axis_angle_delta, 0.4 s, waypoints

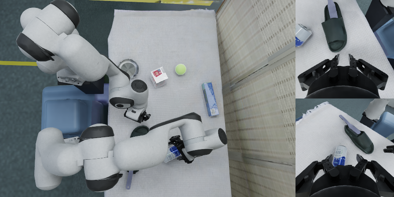R 559 -238 121, -53 -23 -82, -57 81 14, 84. L 369 -58 84, -5 -33 -94, -92 39 -9, 32. Camera 426 -173 1243, 0 19 -98, 100 -1 -1

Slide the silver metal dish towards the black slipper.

right position: 5.0 0.6 -2.9; rotation: -0.77 0.35 -0.53 15.6
left position: -1.7 9.5 1.0; rotation: 0.50 -0.28 -0.82 12.5; gripper: 4.0
